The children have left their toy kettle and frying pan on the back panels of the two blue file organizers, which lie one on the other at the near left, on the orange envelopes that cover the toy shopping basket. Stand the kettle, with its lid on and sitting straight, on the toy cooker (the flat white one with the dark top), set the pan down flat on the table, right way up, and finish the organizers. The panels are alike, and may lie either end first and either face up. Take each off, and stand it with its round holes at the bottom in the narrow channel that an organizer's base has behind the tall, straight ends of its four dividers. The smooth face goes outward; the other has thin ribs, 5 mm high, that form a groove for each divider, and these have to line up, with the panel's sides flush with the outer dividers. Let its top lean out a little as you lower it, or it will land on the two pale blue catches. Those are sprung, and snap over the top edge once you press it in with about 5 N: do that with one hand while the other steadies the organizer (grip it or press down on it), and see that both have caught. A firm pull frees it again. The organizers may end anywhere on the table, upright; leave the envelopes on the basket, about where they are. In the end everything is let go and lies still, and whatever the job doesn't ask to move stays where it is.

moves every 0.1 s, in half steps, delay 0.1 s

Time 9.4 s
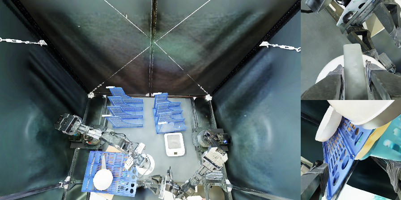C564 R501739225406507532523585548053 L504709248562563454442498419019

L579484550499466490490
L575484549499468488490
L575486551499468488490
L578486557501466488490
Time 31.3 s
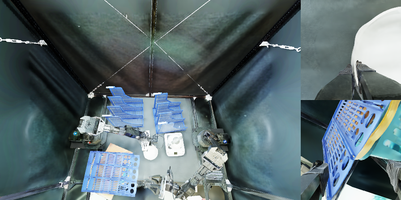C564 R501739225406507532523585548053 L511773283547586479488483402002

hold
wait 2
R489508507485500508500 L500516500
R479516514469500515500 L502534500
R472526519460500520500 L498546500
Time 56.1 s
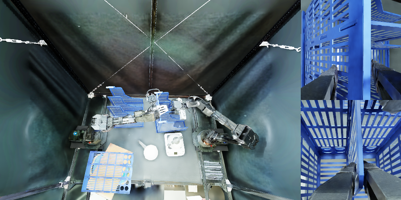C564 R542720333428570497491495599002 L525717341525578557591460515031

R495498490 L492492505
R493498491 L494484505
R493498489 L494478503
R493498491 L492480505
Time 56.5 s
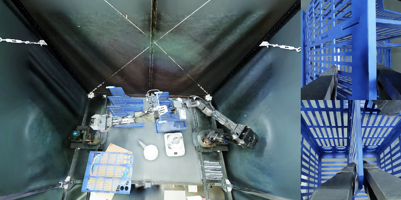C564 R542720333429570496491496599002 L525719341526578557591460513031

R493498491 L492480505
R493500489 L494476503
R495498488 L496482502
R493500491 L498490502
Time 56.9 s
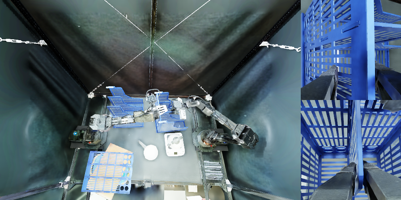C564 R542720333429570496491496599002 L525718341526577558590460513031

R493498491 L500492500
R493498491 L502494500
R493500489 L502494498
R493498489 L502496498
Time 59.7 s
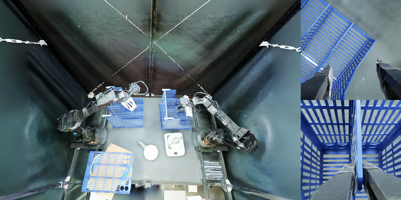C564 R555720338431572499496498600002 L476694339530593522564497423041

R500504502499504506499 L403524518490558523500
L403526516490558523500
L411526513490554521500
L415526511490550519500
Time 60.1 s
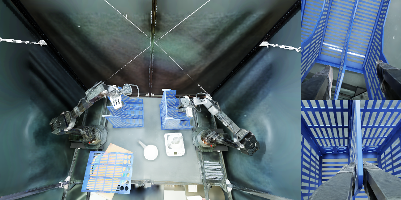C564 R555720338428570500497497600002 L458694342524596510529503404041

L435526509489538515500
L448524507489530513500
L474524505491516509500
L492522505491504507500
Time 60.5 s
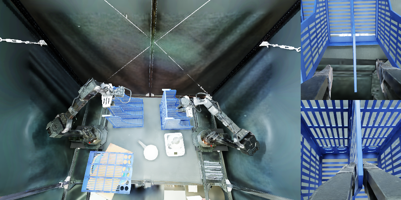C564 R555720338428570500497497600002 L446695343519598504505503400041

L504522504490498505500
L506520503492498505500
L507520505492498503500
L507520505492498503500
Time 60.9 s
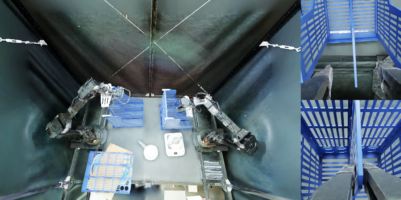C564 R555720338428570500497497600002 L444695343518598503502503400041

L509518505494498503500
L507514505
L504508502
L502504500
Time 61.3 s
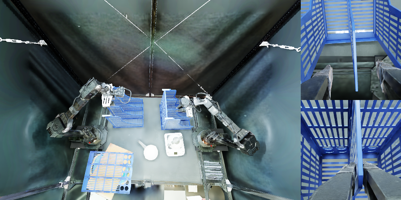C564 R555720338428570500497497600002 L445697343517598501502501400041

hold
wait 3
R500500502498502500539 L508526499
R500500502498502498539 L516552496500498500500
R498494504498502500528 L520564494
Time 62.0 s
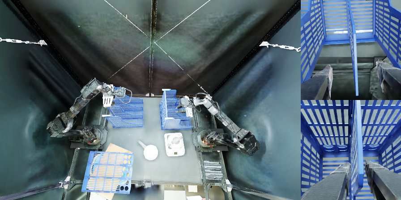C564 R555721338429571499497498600022 L446701344516599500504499400041

R496490502498502502508 L517558490502500500500
R520462504 L513550491
R547440505 L511546493
R543416488501504508500 L509544493
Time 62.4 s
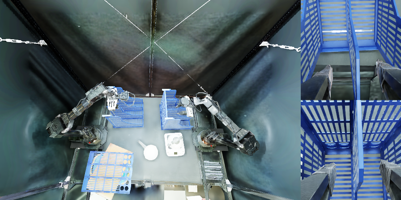C564 R558719338430571498497500600039 L449712343515599500505499400041

R525404467501504512500 L507542493
R483404431496504519495 L507522493
R455406410490504525495 L503504494
R435420396487500529500 L501496494502502498460
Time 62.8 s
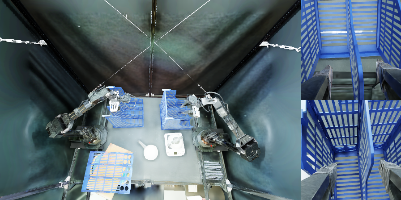C564 R561705332425566500503503600037 L450719343515599500505499400041

R431434394485500530500 L501494494502502498460
R432458400481500528500 L506478495504502498473
R434478404480498524500 L510460497508502497493
R437502412478500520500 L530460501508502497500
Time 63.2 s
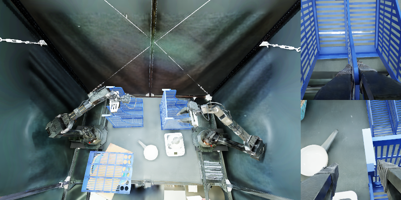C564 R549695314415552494502515599035 L450719343515599500505499400004

R437514416478500520500 L557466506508502497500
R435526416478500518500 L577478508506504495500
R436530418476502519500 L585480508504504496497
R431542416476504517500 L587482507504502496497
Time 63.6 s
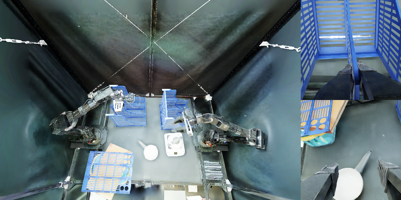C564 R538697299409539487500530595035 L458716344514599501505500400004

R429546417475506515500 L587482509504502496497
R429552417477508512500 L587482507503502494497
R430552419479510512500 L585480508505502493497
R432556418481514512500 L569484505503502494497
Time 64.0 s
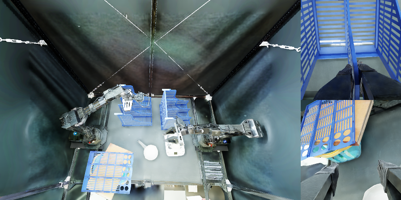C564 R525705284406529485501547588035 L473717345513599501505500400004

R432554418481516512500 L555488503503502494497
R435558414481520510500 L532498503501502494497
R435560410481522512500 L518506502499502494497
R436552406481524516500 L512500499499502494497
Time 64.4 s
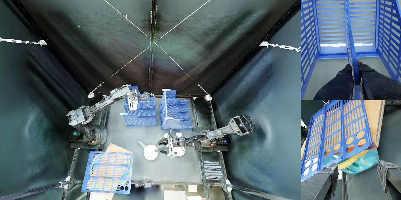C564 R513717270403524493508559580035 L480719346514599500505499400004

R438546404484524518500 L504496500
R442544403484524520500 L502492500
R444542405482524522500 L500492500
R450542404482524524500 L502492500
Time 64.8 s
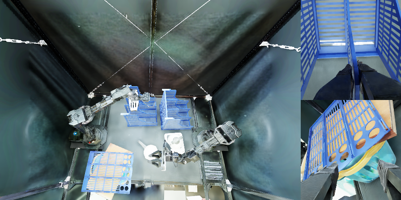C564 R502730255402517507517569571035 L481719345515599499505499400004

R454542404482524524500 L500492500
R461538409484522524500 L500492500
R466536417484520524500 L500492500
R473522432486516521500 L500492498
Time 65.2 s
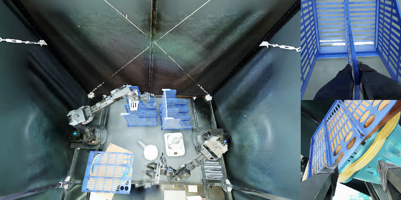C564 R493742241403508521520578560035 L481720345515599499505499400004

R480510442488512517500 L500492500
R488494463493506513500 L500492500
R496478476497500510500 L500492500
R498470484499496508500 L500494500
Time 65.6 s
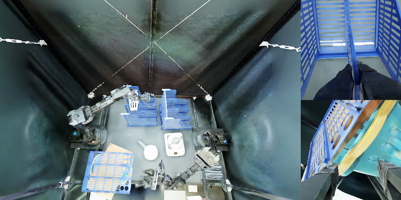C564 R490748234404504529520582554035 L481719345515599499504499400004

R499468486499496508500 L500492500
R500470484499496506500 L500494500
R499468486499496508500 L500494500
R501474488499496506500 L500494500
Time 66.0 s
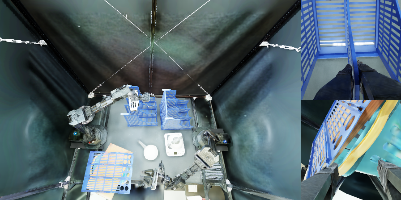C564 R490748234404503529519582554035 L481719345515599499504499400004

R501478492 L500494500
R501482494 L498496500
R502484496
R500488500
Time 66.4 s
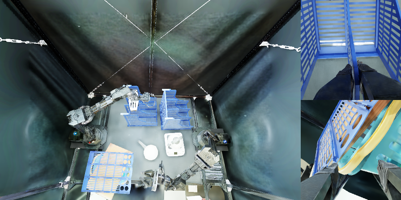C564 R490746232404501528516583554035 L481719345516599500504499400004

R500494500
R500496502
hold
hold
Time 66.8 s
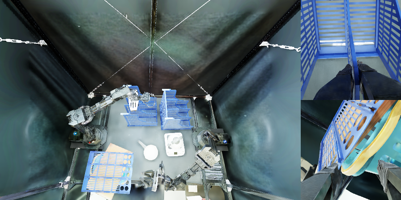C564 R490745232404500527516583554035 L481719345516599500504499400004

hold
hold
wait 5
R496502500486500503500 L500500502502500500537
R492502501471500507500 L500500502502500500537
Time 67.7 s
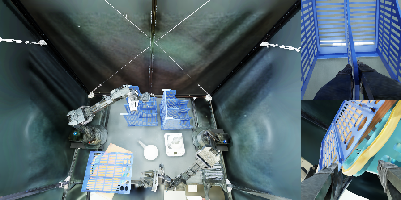C564 R490745232404500527515584552035 L481718346516599500504499400008

R488500501461500510500 L502508500500500502527
R484502502457500510500 L502516498496500504508
R480502506457500512500 L496480496
R480504506457500512500 L490444497
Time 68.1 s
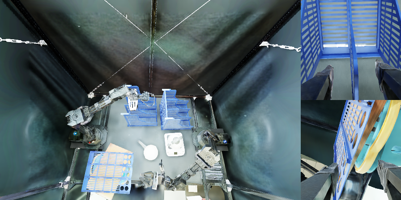C564 R489744231404501526509595530035 L481716346518598501504501400039

R481508508461500510500 L487424475500490498500
R480512506463500508500 L489424453501480494500
R477514508476500504500 L487430413505466485512
R473516507486500503500 L484430383506458477512
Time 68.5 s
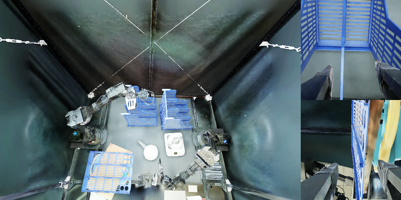C564 R487742232403500525501600504035 L479704341520598504515501401042

R465516512 L477440370505454471507
R461518512 L475454370503454472500
R453516515 L472464384503458472500
R449516515 L473470394501460474500
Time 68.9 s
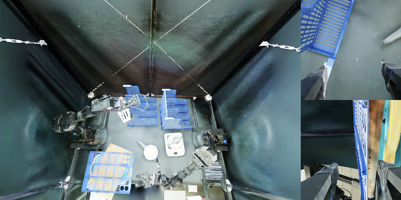C564 R482742233403500525499600499035 L475691318536592514544496410051

R445516518 L475478406501464474500
R443514518 L477484414502468476500
R444512520 L478486422502470476500
R445508518 L478488426502470476500
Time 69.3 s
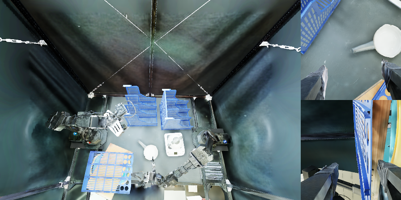C564 R474742235403500525499600498035 L470684300549584522562484423051

R463510512 L479492430502472476500
R480514506 L479494430501474474500
R490514503504502498465 L481496430501474472500
R492514503504502498465 L479496430501474472500
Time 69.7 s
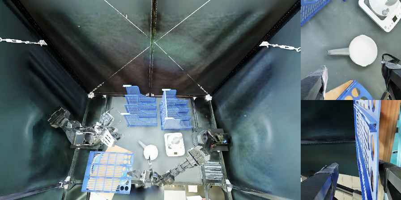C564 R469742237403500526500600498028 L465679287560575528571467437051

R494512501504500498480 L477496428503472470500
R494514503 L477496426503470466500
R496510500 L476500420504470463500
R496506502 L474502420506472461500
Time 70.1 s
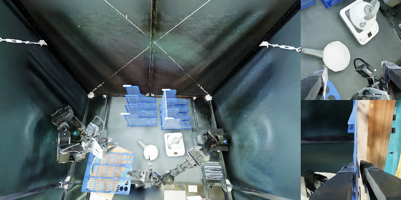C564 R469743236403501526500600499002 L460675274569563535571447454051

R496502504 L475504430507476467500
R496498504 L478506442509480471500
L490508463510488483500
L498512480512494495500
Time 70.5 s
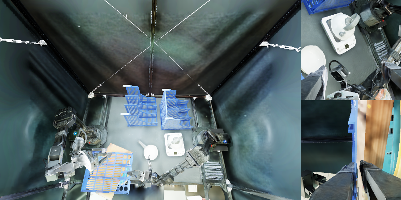C564 R469744237403501526501600500002 L455674264575549543564432465051

L503514492512496501500
L505514493510498501500
L505512493510498501500
L505512491510498501500
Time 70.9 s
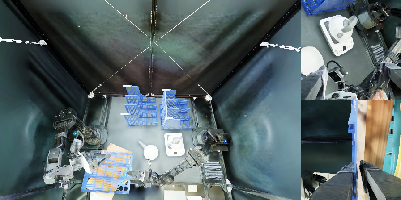C564 R468744237403501526501600500002 L455674263576548545564431465051

L503512494508498501500
L502508498506500501500
R502498498
hold
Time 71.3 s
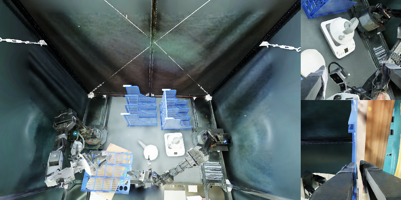C564 R468744237403501526501600500002 L455675262575546547564433463051

hold
hold
R512478499501500508499
R524454500501502514499
R549440509500504518499
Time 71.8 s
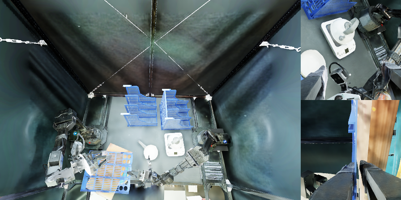C564 R469743238404499526499600501002 L455675262575546547564433463051

R570426513500506518499
R584430512500504518499
R586440512500504516499
R576450513501504514499
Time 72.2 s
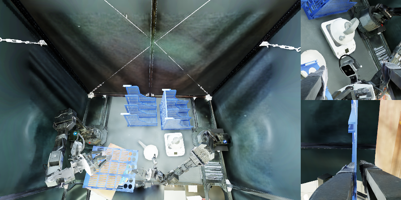C564 R479734241405490530490599503002 L455675262575546547564433463051

R574454517501506512499
R576454520499506514499
R572458519499504512499
R574460519499504512499
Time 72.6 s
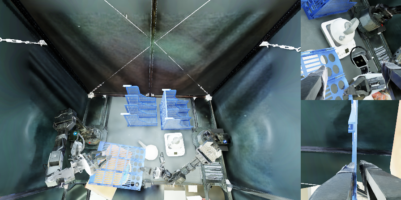C564 R491727244408482534483598505002 L455675262575546547564433463051

R578462520501504512499
R574464521499504512499
R575464523499504512499
R577466524501504512499
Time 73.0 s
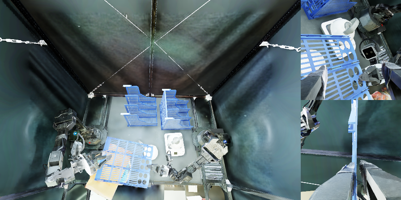C564 R502721248410475536476597506002 L455675262575546547564433463051

R573468525501504512499
R567472523501504512499
R559474522501504510499
R550476519501502508499
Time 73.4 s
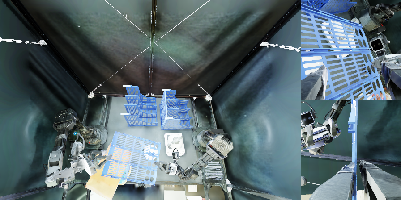C564 R513715252413468539469595508002 L455675262575546547564433463051

R542482516501502506499
R531490511
R530482517499502506499
R533472527499504510499
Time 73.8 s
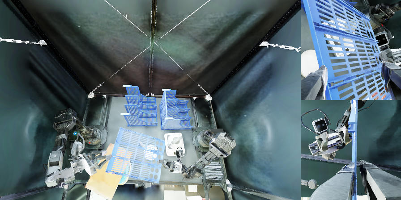C564 R518711255415465540465593509002 L455675262575546547564433463051

R524478520501504508499
R515494511
R506504503
R506506501
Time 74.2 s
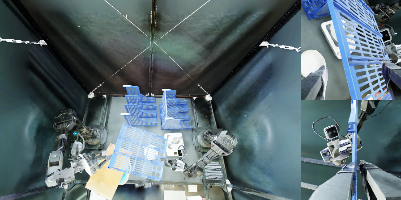C564 R522707258418461542461592509002 L455675262575546547564433463051

R506506501
R506506501
R504504502
R504504500
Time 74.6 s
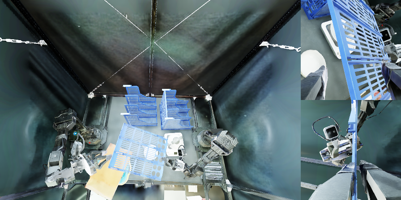C564 R522708258418461542462592510002 L455675262575546547564433463051

hold
hold
hold
hold
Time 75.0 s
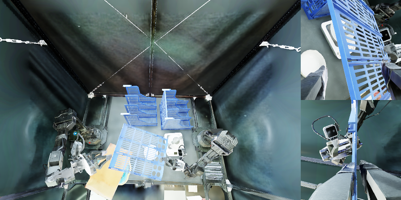C564 R523708258418461542462592510002 L455675262575546547564433463051

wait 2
L503506508490494485500
L503514514481492472500
L504516520472490463500
L502514522470490461500
L504514522472492461500
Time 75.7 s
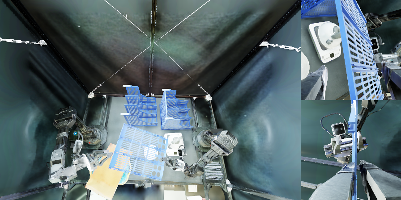C564 R523708258418461542462592510002 L457678264579539547554419476051

L504516522474492464500
L516516522481494476500
L526514519488498485500
L539512526495498492500
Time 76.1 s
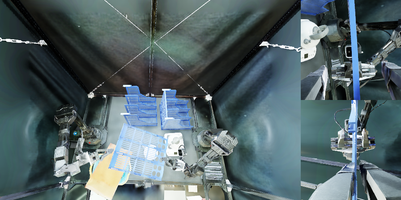C564 R523708258418461542462592510002 L458681267584530546539408490051

L543512532
L546512534
L548512533
L545512532
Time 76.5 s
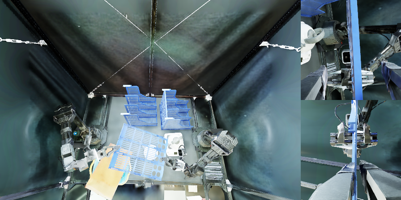C564 R523708258418461542462592510002 L466684272584529546537407491051

L543514530
L526508519
L511502511
L500500504500500500460
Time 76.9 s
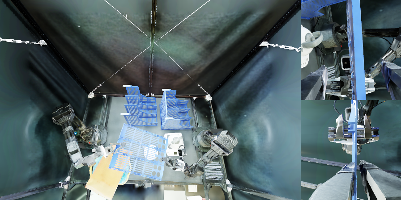C564 R523708258418461542462592510002 L472686275584529546536407491051

L498498504498500500460
L498498504500500500462
L499498506500500498481
L500498504
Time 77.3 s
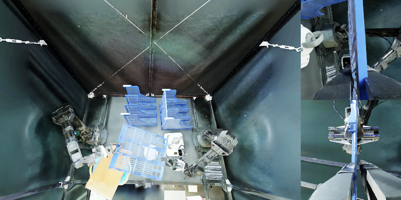C564 R523708258418461542462592510002 L472686275584529546537407491004

L500496504
L500496504
L500496502
L500496504
L500496502
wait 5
R498502500500500500529
R498500498500500500529
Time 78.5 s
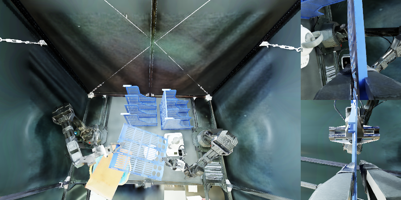C564 R523708258418461542462592510006 L473686276584528546536407491003

R498502500500500500520
L500504496
L500504496
L500504496
